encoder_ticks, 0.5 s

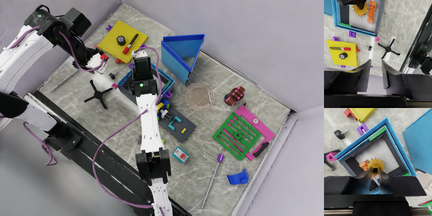R joints 44 137 127 -44 -5 -8, 415 104 112, 36 47 -80, 80 -60 0, 23. L joints 0 98 101 -88 25 81, 315 267 223, 7 -43 -90, -99 -14 -1, 35. Camera 201 -149 883, 20 15 -97, 58 -81 0
2547,3608,3495,1547,1991,1961,23,2049,3158,3192,1047,2332,2966,35

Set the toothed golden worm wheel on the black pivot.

2546,3612,3458,1589,1989,1963,9,2049,3158,3192,1047,2332,2966,34
